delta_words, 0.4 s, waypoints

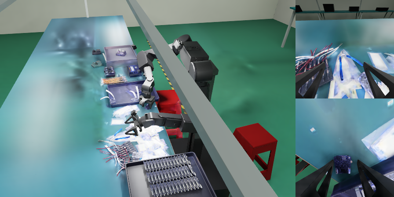R -6 1036 1405, -1 100 0, -90 -1 44, 60. L -134 967 1085, -93 36 -10, -10 0 99, 100. Camera 1048, 0 56 83, 100 0 0

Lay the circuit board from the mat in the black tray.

R right 3 down 1 away 2 tipaway 0 close 15 L right 0 close 1
